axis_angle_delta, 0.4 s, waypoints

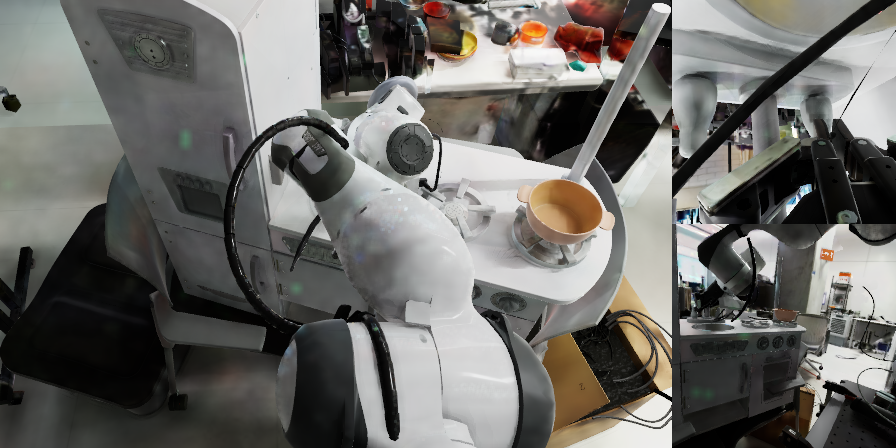R 917 -3 323, 75 19 -63, -18 98 8, 10. Camera 156 39 1047, 60 -1 -80, -2 -100 0

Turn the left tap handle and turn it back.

position: -0.2 -0.8 -0.1; rotation: -0.79 -0.19 0.58 19.9; gripper: 1.0
